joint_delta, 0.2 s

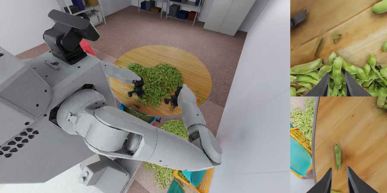R joints -36 -56 56 93 23 15 80, 516 -303 67, -11 10 -99, 71 71 -1, 23. L joints 59 32 -94 -97 -47 -46 67, 467 12 36, 1 1 -100, 49 87 1, 24. Camera -49 -379 906, 50 32 -80, 54 -84 0

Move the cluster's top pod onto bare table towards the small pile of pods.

R500500500500500500500501 L494497497509491495492499
